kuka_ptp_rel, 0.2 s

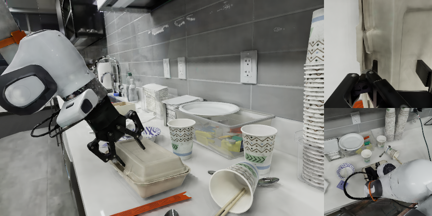R joints -16 -11 10 -171 18 191 77, 422 -93 73, 46 -13 -88, 86 -16 48, 62. Camera 151 -544 307, 63 75 -21, 75 -66 -7

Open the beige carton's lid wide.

PTP_REL {A1 -2.16, A2 -2.86, A3 1.99, A4 0.57, A5 -0.65, A6 -3.36, A7 0.49}
GRIP(21.3)
